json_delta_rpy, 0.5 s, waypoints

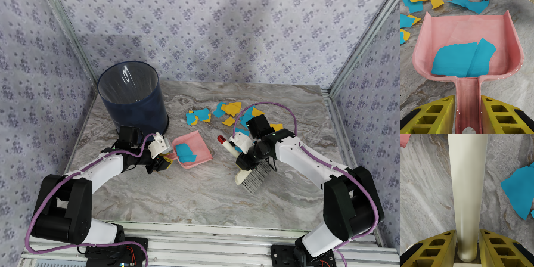R 305 -117 80, 18 31 -93, 79 -61 -5, 23. L 302 162 82, 32 -70 -64, -89 -45 4, 25. Camera -105 16 884, 55 3 -84, 5 -100 -1

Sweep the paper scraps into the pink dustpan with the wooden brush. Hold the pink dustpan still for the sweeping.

{"right": {"position": {"x": -4.4, "y": -24.6, "z": -21.0}, "rotation": {"roll": -15.2, "pitch": 7.8, "yaw": -1.5}, "grip": 0.00}, "left": {"position": {"x": 10.7, "y": -19.0, "z": -29.4}, "rotation": {"roll": 8.1, "pitch": 2.5, "yaw": -1.2}, "grip": 0.00}}
